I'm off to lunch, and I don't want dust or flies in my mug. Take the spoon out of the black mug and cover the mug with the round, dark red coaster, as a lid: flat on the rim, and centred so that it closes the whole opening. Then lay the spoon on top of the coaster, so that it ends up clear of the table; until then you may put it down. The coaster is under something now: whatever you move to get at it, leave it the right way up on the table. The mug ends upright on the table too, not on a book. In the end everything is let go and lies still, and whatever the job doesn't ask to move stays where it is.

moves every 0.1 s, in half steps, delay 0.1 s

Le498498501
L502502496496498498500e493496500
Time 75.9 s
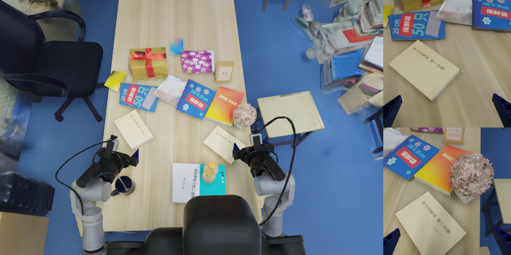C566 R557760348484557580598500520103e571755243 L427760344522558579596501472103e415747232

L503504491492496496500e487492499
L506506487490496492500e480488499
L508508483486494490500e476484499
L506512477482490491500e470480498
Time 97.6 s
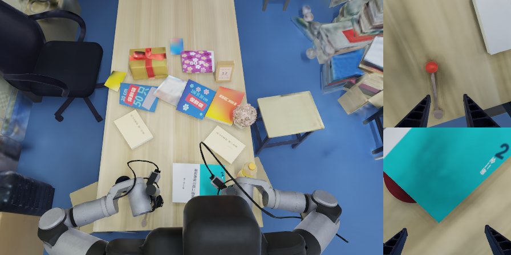C566 R536800294485598515570500571087e606727271 L454793291505599513595499468039e393716258

R499506498
hold
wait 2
R497516499
R497530499
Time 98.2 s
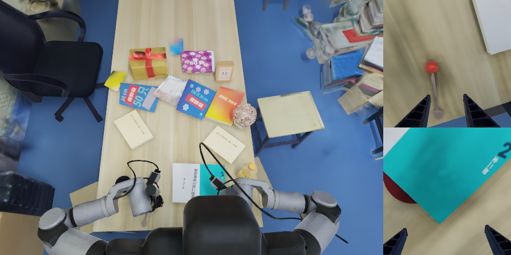C566 R536801294485598515570500571087e605728270 L454793291505599513595499468039e393716258

R498554497
R497568499
R499546496
R493532500
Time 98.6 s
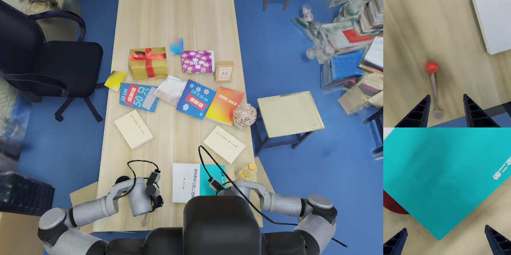C566 R535811294484598515570500572087e604732268 L454793291505599513595499468039e393716258

R482534509
R477524513
R476508518
R476500521
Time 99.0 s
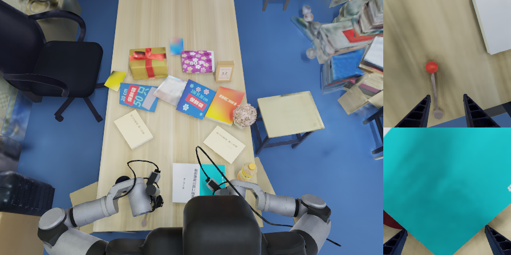C566 R532817295485598515570500571087e600735269 L454793291505599513595499468039e393716258

R478498517
R474496515
R482496512
R485496510
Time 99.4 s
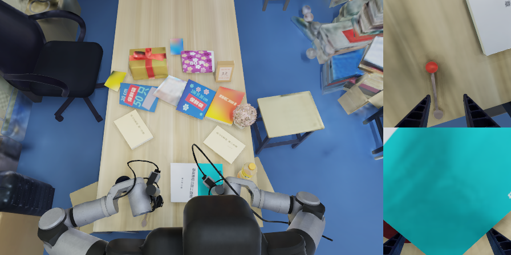C566 R529817297486598514570500571089e596736271 L454793291505599513595499468039e393716258

R483496511
R480494513
R482494512
R482494512
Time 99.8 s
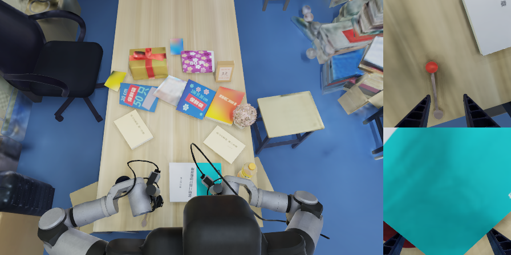C566 R527817298486598514570500571089e595736272 L454793291505599513595499468039e393716258

R486496512
R488496510
R490496507
R490496507
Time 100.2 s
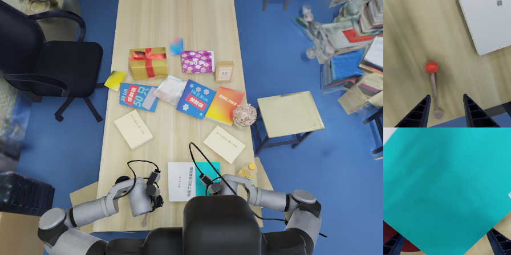C566 R526817299486598514570500571089e593737273 L454793291505599513595499468039e393716258

R490494507
R490494507
R490496507
R490496507
R492494506
R483494514
R473494520
R462494530
R458496535
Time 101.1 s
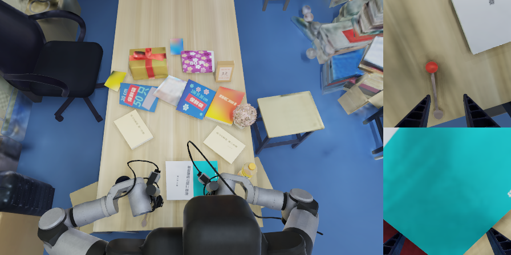C566 R523817301485598514570500571089e590737275 L454793291505599513595499468039e393716258

R454494540
R457496540
R456496539
R454496540
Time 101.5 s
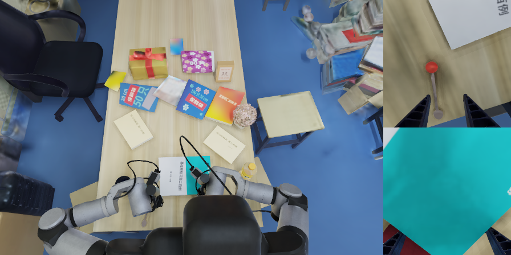C566 R514816308485598514570500572089e581737279 L454793291505599513595499468039e393716258

R458498538
R466498532
R473498525
R484498515
